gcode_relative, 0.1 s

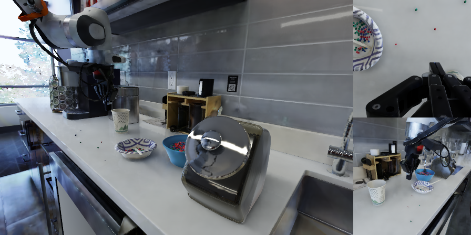R 496 139 152, 11 2 -99, 15 99 3, 4. Camera -6 -442 280, 86 46 -22, 48 -88 3

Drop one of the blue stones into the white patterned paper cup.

G91 G1 X9.9 Y5.6 Z-0.5 A0.1 B0.5 C0.0 S0.0
